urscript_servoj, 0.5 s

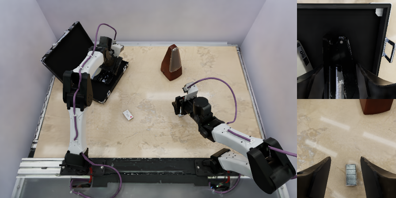R joints 30 65 20 24 2 6, 296 -141 101, 83 42 -38, 43 -90 -7, 56. L joints -9 136 114 -42 3 16, 531 222 31, 42 -12 -90, -41 -91 -8, 52. Camera -157 6 955, 48 0 -88, 0 -100 0
servoj([0.5176, 1.1345, 0.3422, 0.4271, 0.0420, 0.0986]) # right
rq_move(91) # right
servoj([-0.1627, 2.3664, 1.9934, -0.7304, 0.0472, 0.2724]) # left
rq_move(102) # left

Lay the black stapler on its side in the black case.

servoj([0.5029, 1.1278, 0.3079, 0.3502, 0.0237, 0.0255]) # right
servoj([-0.1639, 2.3656, 1.9867, -0.7173, 0.0402, 0.2749]) # left
rq_move(110) # left
